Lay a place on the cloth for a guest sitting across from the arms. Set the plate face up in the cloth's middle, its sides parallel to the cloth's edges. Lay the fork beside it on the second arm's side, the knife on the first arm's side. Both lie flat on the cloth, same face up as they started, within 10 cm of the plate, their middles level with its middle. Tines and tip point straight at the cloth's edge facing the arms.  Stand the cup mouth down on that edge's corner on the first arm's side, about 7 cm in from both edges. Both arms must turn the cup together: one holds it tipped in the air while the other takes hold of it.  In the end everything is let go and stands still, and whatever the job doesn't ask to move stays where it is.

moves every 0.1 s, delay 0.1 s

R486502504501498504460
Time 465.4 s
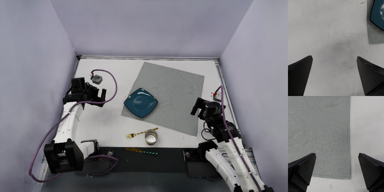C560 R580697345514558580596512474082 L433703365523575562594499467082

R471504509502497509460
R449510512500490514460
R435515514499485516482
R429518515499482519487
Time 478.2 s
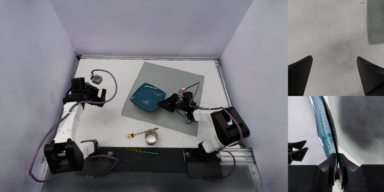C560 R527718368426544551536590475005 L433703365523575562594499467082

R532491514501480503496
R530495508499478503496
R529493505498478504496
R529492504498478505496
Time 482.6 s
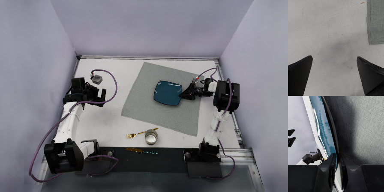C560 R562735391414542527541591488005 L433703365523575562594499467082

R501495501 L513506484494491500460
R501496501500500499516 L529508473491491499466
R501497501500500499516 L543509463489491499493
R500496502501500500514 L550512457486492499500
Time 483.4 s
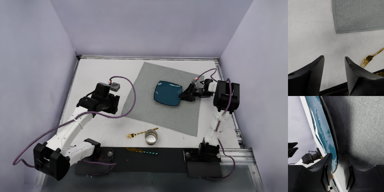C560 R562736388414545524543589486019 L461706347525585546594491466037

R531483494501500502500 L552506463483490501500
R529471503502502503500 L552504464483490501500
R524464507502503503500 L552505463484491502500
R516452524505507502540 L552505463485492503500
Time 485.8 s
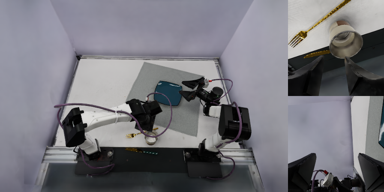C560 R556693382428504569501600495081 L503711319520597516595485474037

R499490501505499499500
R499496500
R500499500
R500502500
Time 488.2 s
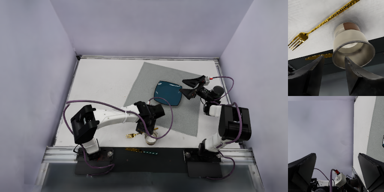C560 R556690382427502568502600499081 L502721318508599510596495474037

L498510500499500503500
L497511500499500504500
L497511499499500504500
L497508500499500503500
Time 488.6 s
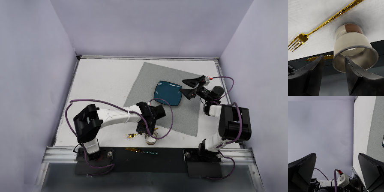C560 R556690382427502568502600499081 L502724318505599509597497474037

L498504500
L498502500
L498502500
L498502500
L498502500
L498502500
L498502500
L498502500
L498502500
L498501500
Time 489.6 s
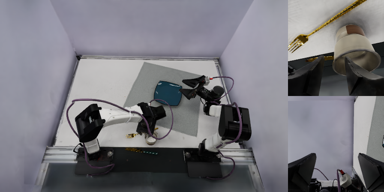C560 R556690382427502568502600499081 L502725318504600509597498474037

hold
hold
hold
L499500501500499500463
L499500501500499500463
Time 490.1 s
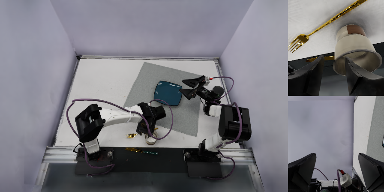C560 R556690382427502568502600499081 L502725318504600509597498474024

L499500501500499500477
hold
hold
hold
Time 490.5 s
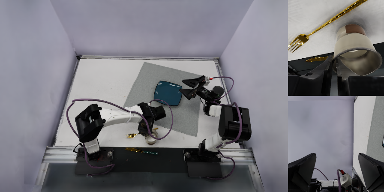C560 R556690382427502568502600499081 L502725318504600509597498474005

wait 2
R491500496500497500500 L497487497499501502496
R481499492501494500500 L493475495498501503496
R470499487500490501500 L503459496498502496496
R462499485501487501500 L514444499498503487496
R465498486501489501500 L524433510499504471496
R471498488501491501500 L527425519500504459496
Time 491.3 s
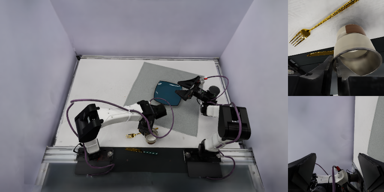C560 R546690379420502560502600500081 L504716318508599507596494474005

R483499493500495501500 L524435533501503453496
R491500497 L527449542502503450496
R497500500 L527466543502505450496
R498500500 L529473543503507450496
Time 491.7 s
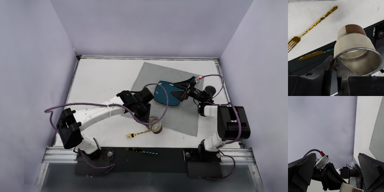C560 R542690377417501556502600501081 L505704329545589508588457480005

R498500500 L532467544506507447496
R497501500 L533456546509508443496
R497501500 L532449546511507442496
R498501500 L529446545511507442496
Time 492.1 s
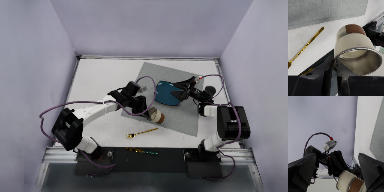C560 R542690377417501556502600501081 L508705343575566509566426485005

L525450544509506445496
L521456543508506447496
L518465544508506453496
L515470546509506455496
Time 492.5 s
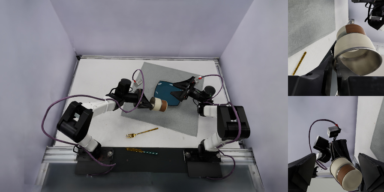C560 R541690377417501555501600500081 L513703356594533512534407489005

L513474542509506463496
L509478537509505469496
L506474525511505477496
L505462513514505482496
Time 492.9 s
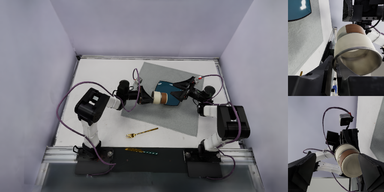C560 R541690377417501555501600500081 L516710368598512513512401497005

L503453504517505486496
L503459502516505489496
L502468502513504492496
L502472502511504494496
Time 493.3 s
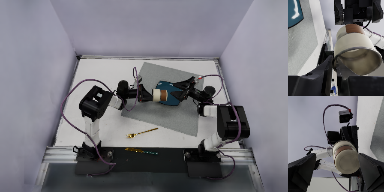C560 R541690377417501555501600500081 L517704368599504511505401491005

L501476502510503495496
L500483501507501497496
L499490500504500498496
L499493501
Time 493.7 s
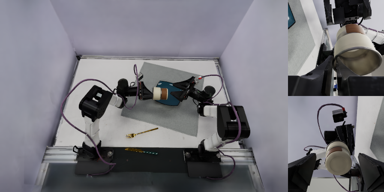C560 R541690377417501555501600500081 L517699368600499508500401484005

L499494501
L499497501
hold
hold
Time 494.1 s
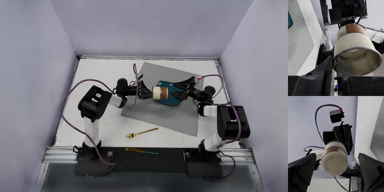C560 R541690377417501556501600500081 L517697368600498508499402482005

L500502501
L500502501
L500502501
L500502501
L500502501
L500502500
L500502500
L500502500
L500502500
L500502500
L500502500
R499498500500499500500 L500502500
R498495500
R496495500500498500500
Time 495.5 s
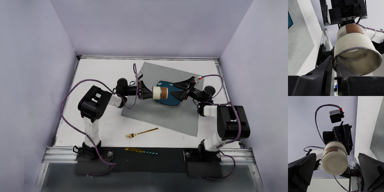C560 R541690377417501556501600500081 L517698368600498508499402482005

R495496499
R491495497500496500500
R487495494500495500500
R481495491500493500500
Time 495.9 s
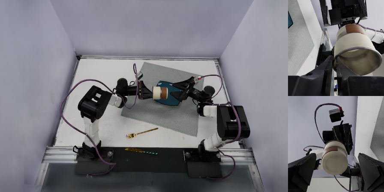C560 R540690376416501554501600500081 L517698368600498508500402482005

R477494488501491500500
R475494486501491500500
R477494487501491500500
R483494490501493500500
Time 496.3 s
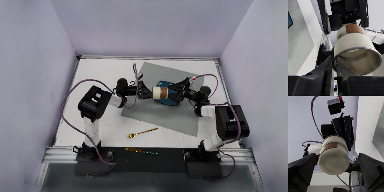C560 R533690372411501546501600499081 L517698368600498508500402482005

R486494492501494500500
R488494493501495500500
R488493493501495500500
R490493494502496500500
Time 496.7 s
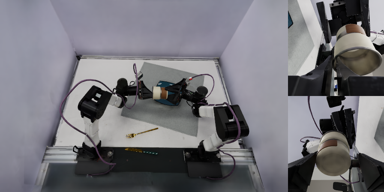C560 R529690369409502542501600499081 L517698368600498508500402482005

R491493495502496500500
R491493495502496500500
R491493495502496500500
R494493497502497500500
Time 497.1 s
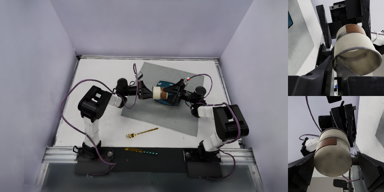C560 R527691368408502540501600499081 L517698368600498508500402482005

R497493499
R498493500
R499493500
R499493500502499500460
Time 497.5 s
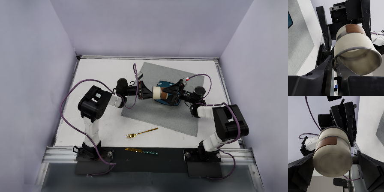C560 R526691367408502539501600499081 L517698368600498508500402482005

R499493500502499500460
R499495500501499500460
R499498499500499500460
R499498499500499500460
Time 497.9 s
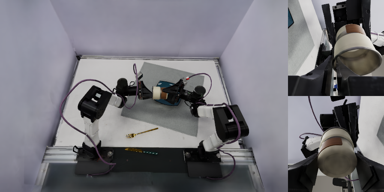C560 R526689368408501539501600500065 L517698369600499508500401484005

R499498499501500500460
R499498499
hold
hold
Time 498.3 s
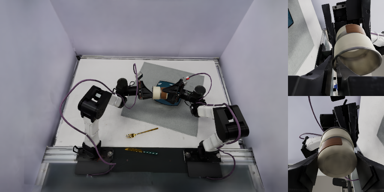C560 R526689368408501539501600500065 L517698369600499508500401484005

hold
hold
L500500499501500500536
L500500499501500500536
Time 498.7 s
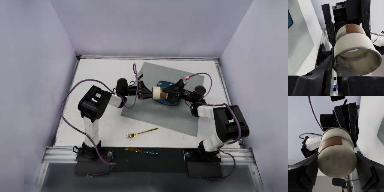C560 R526689368408501539502600501065 L517698369600498508499401483009

L500501500500500500531
L500503500
R502500501 L487503497499502501500
R502500501 L474503494499504501500
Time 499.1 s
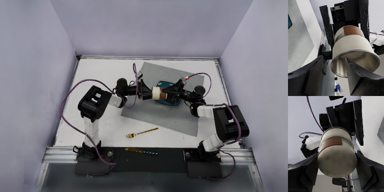C560 R525689367408501538502600501065 L517697369600497508499402481040

R502500501 L461509499499500503500
R502500501 L453513503499497505500
R502500501 L453511494502492508500
L455509482505489512500
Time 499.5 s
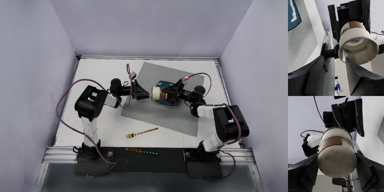C560 R525689367408501538502600501065 L504701372599500514503402482040

R499520503498502490490 L462511461509490517500
R498540506496504480490 L469513451514491520500
R486545503498502468490 L475520445519494523500
R475540501501499459490 L476529443521496526500
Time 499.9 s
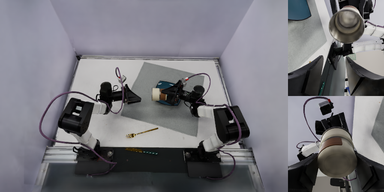C560 R525696369410513541513599497065 L493698358596510525518407467040

R467530497505496454490 L480534441524501529492
R471529495506495450490 L482537439526506531492
R479535495504497448490 L486539436528513532494
R486539495503498446490 L486542435527518533500
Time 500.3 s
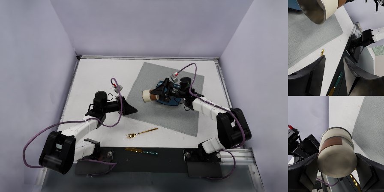C560 R511696369418543539549587509065 L489699342593521529535430438033

R488542495502498445490 L487545434524524534500
R491543494501498444490 L487545433522529535500
R492541493502497444490 L487542434518536536500
R493536493503497445490 L487533436517541536500
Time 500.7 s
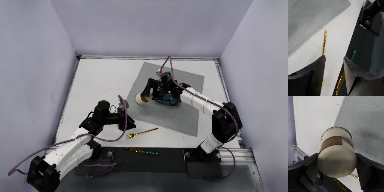C560 R500703369443573538582556515065 L488706322591540513529461413033

R482531495505496450490 L492519448513541533500
R473529497506495455490 L496513458509538531500
R476530498504496464490 L493512474504525524500
R484532497502497471490 L490511486502514516500
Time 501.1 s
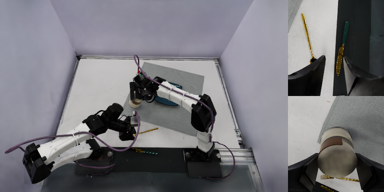C560 R484709369469586540594522524065 L491708309577562486500478402033

R502535497499499476490 L486510492500506509500
R509534498498500480490 L489505494499503506500
R514533499497501484490 L492502494498502504500
R514532497497500486490 L493502495498502503500
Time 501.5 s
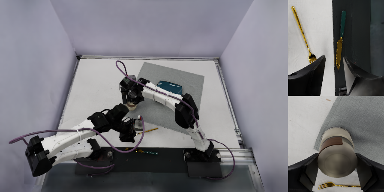C560 R481718369483590539597508524065 L489710308572567484497480402033

R512523496497500489490 L495501495498501502500
R511514496499500491490 L497500497
R510508497499499492490 L499499498
R509505497500499493490 L500498499
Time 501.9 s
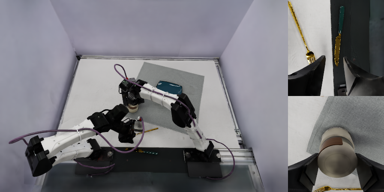C560 R482723369486592537597505524065 L487711307570569483497479402033

R509504497500499493490 L501498500
R509505497500499493490 L501498500
R508504497500499494490 L501498500
R505504497500499495490 L502499499
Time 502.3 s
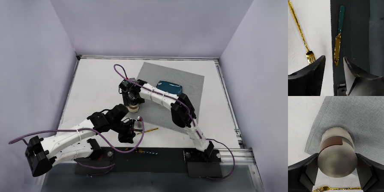C560 R483723369489592537597502524065 L487711307571569483497479402033

R503503498500499497490 L502499499
R502502499
R502502499
R502502499
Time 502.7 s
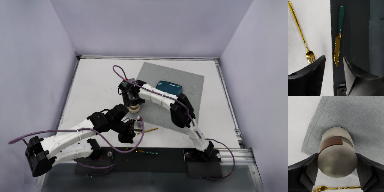C560 R484723368491592537597499525065 L487711307571569483497479402033

R501502500
R501502500
R501502500
R501502500
R501502500
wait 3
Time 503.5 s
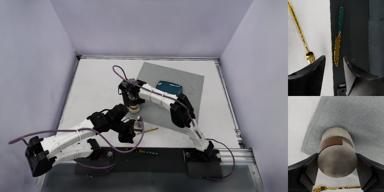C560 R484723368491592537597499525065 L488710307571568483497479402033

hold
hold
R501501500499501500517
R500500500499501500517
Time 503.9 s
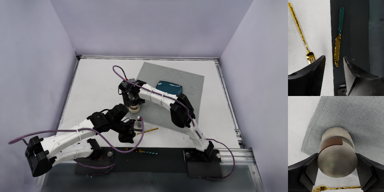C560 R484724368491592537597499525065 L488710307571568483497479402033

R500501499499500500517
R500500499
R499489500501500503500
R497478501503500505500
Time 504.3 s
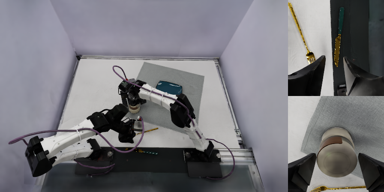C560 R484724368491592537597499525081 L488710307571568483497479402033

R496466501505500508500
R495453502507501511500
R496444499507505515460
R495439497507508518460
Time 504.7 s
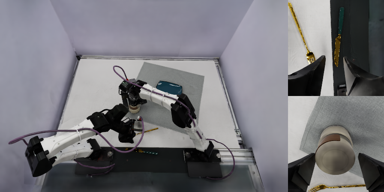C560 R485720367490592538597500525071 L488710307571568483497479402033

R503459484501518517466
R510479472495525516473
R515496465489533515473
R513502462486537515473
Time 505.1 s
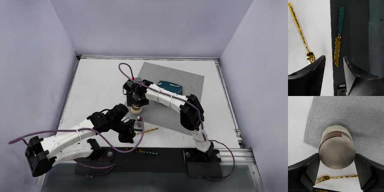C560 R492717360492593536600506507064 L488710307571568483497479402033

R506499466485540517490
R504499467484542518490
R507505464481542516490
R509511462479543515490
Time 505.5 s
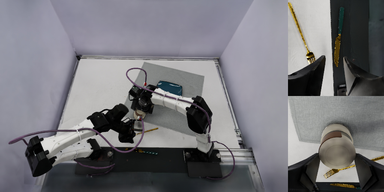C560 R496719353492595531594518470064 L488710307571568483497479402033

R513518459475542513490
R516525456473542511490
R524533450471538508490
R532540443470534504490
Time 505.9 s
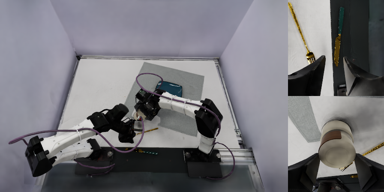C560 R498719347483595525570529435064 L488710307571568483497479402033

R536541443472525499490
R540545442472517493490
R538544449475509488490
R537544453476505485490
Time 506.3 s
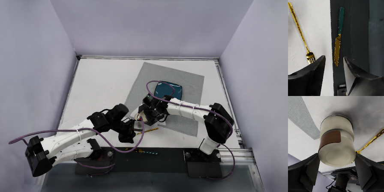C560 R499719343472593523551535421064 L488710307571568483497479402033

R537544454476501482490
R537544455477500481490
R538544455477499481490
R539543455477499481490
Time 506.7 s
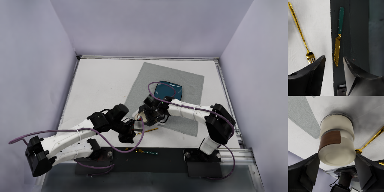C560 R499719343471593523548535419064 L488710307571568483497479402033

R539543455478498481490
R539543455478498481490
R530533466483499485490
R521523477489499489490
R514514485492499493490
R508506492496500496490
R510506491496500495490
R510503491496500495490
R509491490495499496490
R508480490495498496490
R504475498493496494490
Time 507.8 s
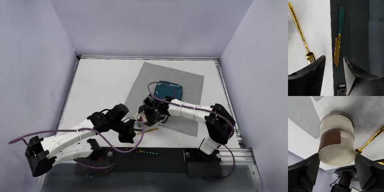C560 R499719342473594521549532419064 L488710307571568483497479402033

R496472508492495495490
R486476521489493495490
R485486527486493493490
R487494528483492490490
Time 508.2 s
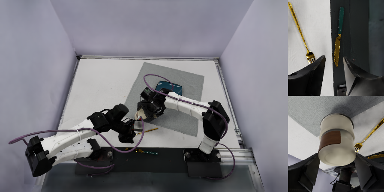C560 R496713348479597512553522418064 L488710307571568483497479402033

R487495526481491489490
R479492532485492493490
R473490539489493498490
R481496527493495500490
